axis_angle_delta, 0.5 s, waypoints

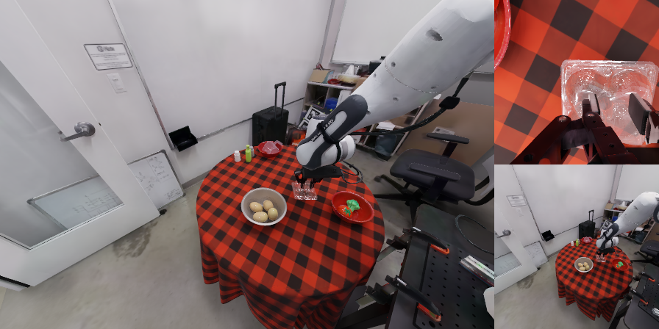R 563 -100 81, -3 -1 -100, 73 68 -3, 35. Camera 364 440 643, 59 -51 -63, -68 -73 -5

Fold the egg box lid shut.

position: 0.2 -0.3 -0.7; rotation: 0.18 -0.93 0.33 1.6; gripper: 3.4
